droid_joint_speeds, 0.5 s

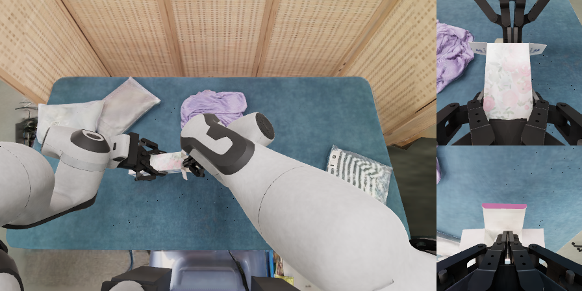R joints 20 15 11 -132 65 144 12, 437 102 135, -9 62 -78, -99 -14 0, 1. L joints -2 9 11 -145 -66 127 102, 433 188 111, 8 -70 -71, -99 -11 0, 53. Camera 225 -13 873, 36 3 -93, 8 -100 0

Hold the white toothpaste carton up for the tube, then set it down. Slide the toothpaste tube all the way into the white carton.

[0.01, 0.00, -0.01, 0.00, 0.00, 0.00, 0.00, 1.00, 0.00, 0.00, 0.00, 0.00, 0.00, 0.00, 0.00, 0.85]
